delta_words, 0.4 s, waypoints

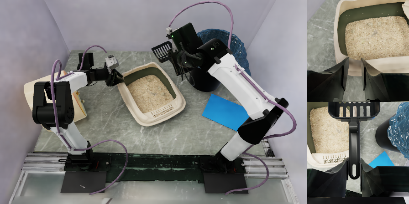R 115 546 512, -16 72 67, 90 -17 39, 22. L -153 714 601, 85 35 39, 39 8 -92, 26. Camera 848, 1 84 54, 100 -2 0

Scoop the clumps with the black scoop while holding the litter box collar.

R left 49 down 56 near 22 tipnear 9 ccw 5 close 22 L left 4 down 26 near 12 tipnear 6 ccw 1 tipleft 1 open 1
